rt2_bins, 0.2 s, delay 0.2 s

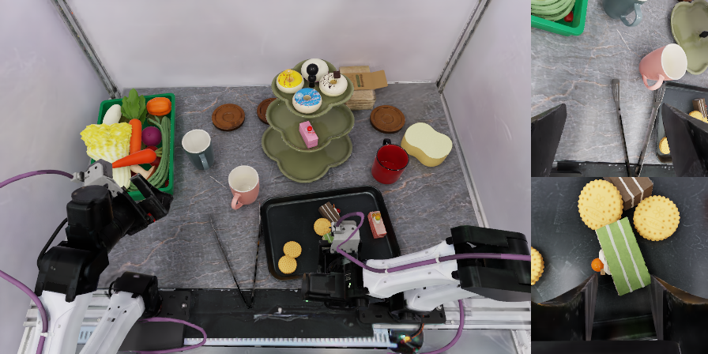R 133 -159 29, 84 2 -54, 3 -100 2, 49. L 176 267 230, 83 -8 -55, 22 -87 45, 92. Camera -167 -26 940, 50 5 -86, 2 -100 -5

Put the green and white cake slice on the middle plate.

0 128 128 128 128 128 128 124 128 128 128 128 128 128 2
